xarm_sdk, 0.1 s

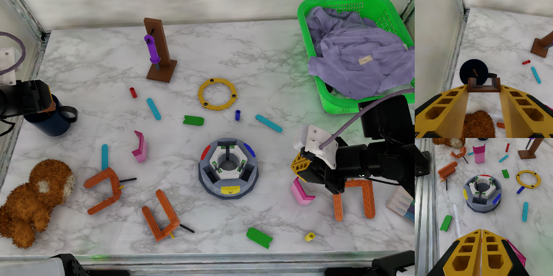R 217 -146 123, 20 70 -69, 96 -29 -1, 0. L 373 413 174, 62 9 -78, 15 -99 1, 45. Camera -4 8 696, 45 4 -89, -1 -100 -5
right.set_servo_cartesian([217.0, -146.4, 122.5, -179.5, -46.7, 72.9])
right.set_gripper_position(0)
left.set_servo_cartesian([373.2, 413.2, 174.0, 179.6, -39.0, 9.0])
left.set_gripper_position(415)

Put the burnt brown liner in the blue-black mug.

right.set_servo_cartesian([218.9, -145.7, 123.6, -179.9, -47.1, 73.3])
left.set_servo_cartesian([396.8, 451.6, 156.9, 179.7, -41.0, 13.7])
left.set_gripper_position(0)
